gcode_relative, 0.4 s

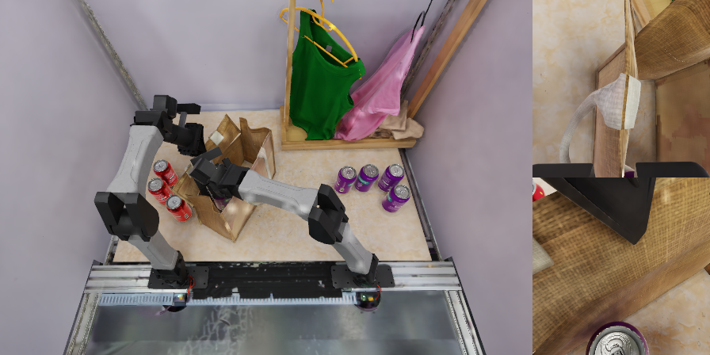R 265 163 140, 59 34 -73, 51 -86 2, 74. L 345 208 212, 30 -52 -80, -40 -83 39, 3. Camera -159 -17 942, 50 3 -86, 0 -100 -3

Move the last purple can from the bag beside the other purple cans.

T1 G91 G1 X2.1 Y1.0 Z-5.7 A0.0 B0.0 C0.0 S74.0
T2 G91 G1 X0.0 Y-0.2 Z0.0 A0.0 B0.0 C0.0 S0.0
